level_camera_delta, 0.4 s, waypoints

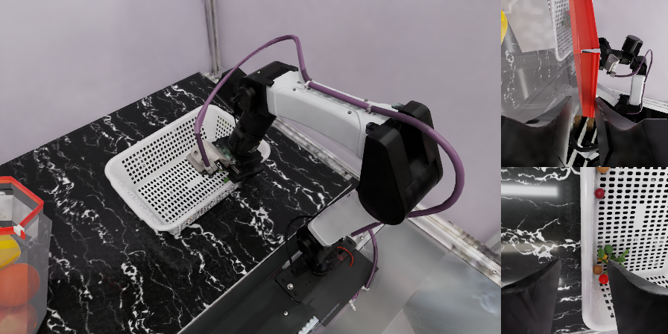R -42 554 437, -45 87 -19, -68 -20 70, 50. L -468 417 230, 53 34 78, 18 -94 28, 25. Camera 698, 0 77 64, 100 0 0

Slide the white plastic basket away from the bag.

R498499501500500501499 L500500500500500500475
